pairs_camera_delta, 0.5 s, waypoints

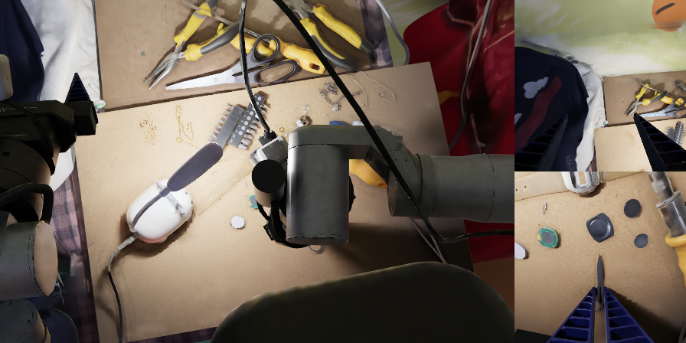R 76 73 1022, -1 16 99, 86 -50 9, 13. L -257 -104 820, -4 -70 71, 100 -6 0, 89. Camera 1033, 0 -16 -99

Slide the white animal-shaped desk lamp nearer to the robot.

R: position x=+11 y=-9 z=-44 rotation rx=+0.0 ry=+0.1 rz=+0.0 grip=+15 | L: position x=+35 y=+40 z=+6 rotation rx=-14.7 ry=-5.1 rz=+16.8 grip=-57
